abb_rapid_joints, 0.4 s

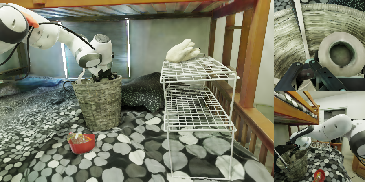R joints 49 56 -26 -65 63 141 116, 723 520 211, 28 56 -78, 88 -48 -2, 63. Camera 227 -480 506, 56 77 -30, 81 -59 -2
MoveAbsJ [49.1,56.1,-26.2,-64.7,63.5,140.7,115.5], vmax, fine, tool0;
g_MoveTo 63.2;

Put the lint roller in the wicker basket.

MoveAbsJ [49.4,57.1,-26.2,-64.7,63.5,141.6,116.9], vmax, fine, tool0;
g_MoveTo 23.2;
